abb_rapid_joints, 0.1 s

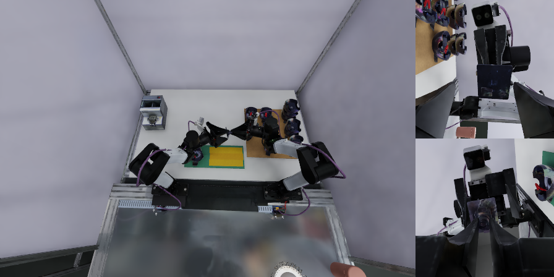R joints 22 87 33 44 -50 94, 271 -33 203, 30 95 -11, -21 -4 -98, 15. L joints -36 83 22 59 20 -91, 256 10 192, 57 -82 -5, 5 -3 100, 76. Camera -182 57 966, 47 5 -88, 4 -100 -3
T_ROB_R: MoveAbsJ [21.9,87.3,33.2,44.4,-49.8,93.6], vmax, fine, tool0;
T_ROB_R: g_MoveTo 14.8;
T_ROB_L: MoveAbsJ [-36.0,82.8,21.8,58.8,19.6,-91.0], vmax, fine, tool0;
T_ROB_L: g_MoveTo 76.2;

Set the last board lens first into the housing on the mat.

T_ROB_R: g_MoveTo 0.0;
T_ROB_L: MoveAbsJ [-36.0,82.8,23.8,58.7,19.6,-90.9], vmax, fine, tool0;
T_ROB_L: g_MoveTo 75.7;
